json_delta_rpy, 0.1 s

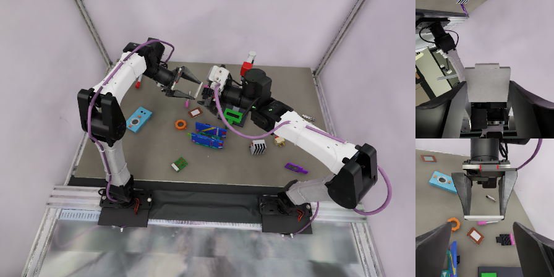R 299 19 316, 43 89 -15, 85 -35 41, 80. L 341 60 269, -7 -84 -54, 83 -35 43, 56. Camera -192 -1 869, 49 1 -87, 4 -100 2

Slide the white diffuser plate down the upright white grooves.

{"left": {"position": {"x": -0.3, "y": 0.0, "z": -0.3}, "grip": 0.48}}
